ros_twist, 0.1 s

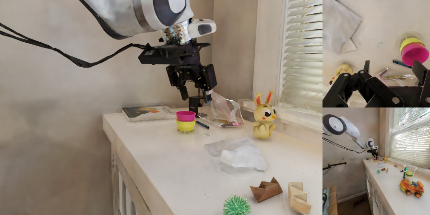R 771 157 108, 37 0 -93, -6 100 -2, 76. Camera 217 -352 238, 63 75 -20, 77 -64 0

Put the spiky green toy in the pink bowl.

twist: {linear: {x: -0.088, y: -0.114, z: -0.002}, angular: {x: 0.00, y: 0.00, z: 0.00}}
gripper: {position: 0.076}
